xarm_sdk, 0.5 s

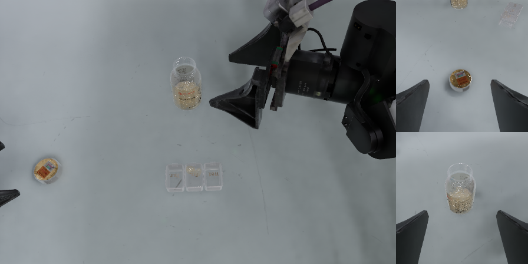R 388 -64 87, 40 91 -13, 91 -40 0, 85. L 272 259 68, 46 -88 -10, -89 -46 0, 77. Camera 96 -14 459, 48 0 -88, -6 -100 -3
right.set_servo_cartesian([388.4, -64.4, 87.1, 177.8, -82.6, 68.3])
right.set_gripper_position(847)
left.set_servo_cartesian([271.8, 259.2, 68.1, 179.2, -84.2, -61.8])
left.set_gripper_position(767)

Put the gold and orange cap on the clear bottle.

right.set_servo_cartesian([394.0, -47.4, 71.0, 178.2, -81.8, 68.0])
right.set_gripper_position(850)
left.set_servo_cartesian([277.4, 247.3, 44.9, 179.8, -82.5, -62.2])
left.set_gripper_position(770)
